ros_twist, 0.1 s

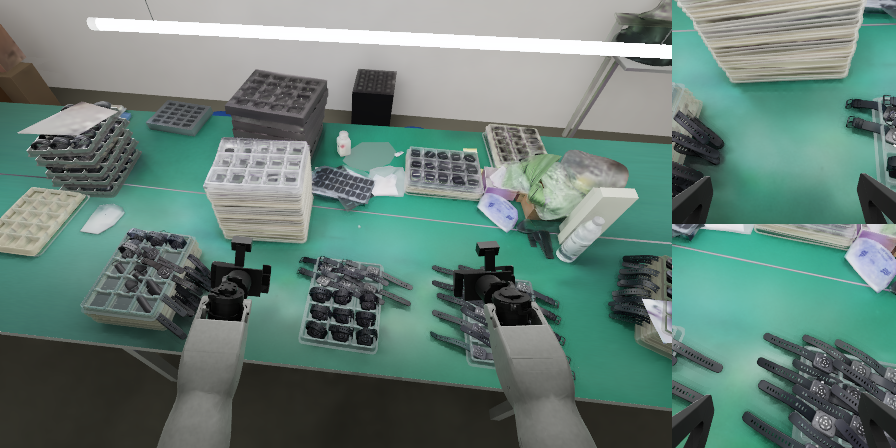R 589 -291 267, 77 -7 -63, 1 -99 12, 90. L 597 291 273, 78 9 -63, -2 -99 -16, 89. Base. Camera 158 59 1001, 63 0 -78, 0 -100 0

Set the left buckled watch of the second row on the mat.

right_twist: {linear: {x: 0.000, y: 0.000, z: 0.000}, angular: {x: 0.00, y: 0.00, z: 0.00}}
right_gripper: {position: 0.089}
left_twist: {linear: {x: 0.000, y: 0.000, z: 0.000}, angular: {x: 0.00, y: 0.00, z: 0.00}}
left_gripper: {position: 0.090}
cmd_vel: {linear: {x: 0.047, y: -0.010}, angular: {z: 0.00}}
